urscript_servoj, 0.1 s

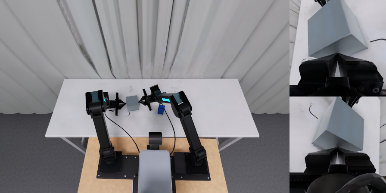R joints 27 143 90 2 -37 94, 439 102 51, 14 77 -62, 75 32 57, 0. L joints 13 128 60 0 49 -71, 419 214 52, 41 -68 -61, -81 3 -58, 0. Camera -185 43 1132, 53 1 -85, 2 -100 0
servoj([0.4794, 2.5029, 1.5660, 0.0269, -0.6537, 1.6390]) # right
rq_move(255) # right
servoj([0.2263, 2.2353, 1.0497, 0.0065, 0.8519, -1.2327]) # left
rq_move(255) # left

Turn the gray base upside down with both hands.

servoj([0.4899, 2.5107, 1.5771, 0.0253, -0.6549, 1.6322]) # right
servoj([0.2072, 2.2375, 1.0458, 0.0136, 0.8494, -1.2365]) # left
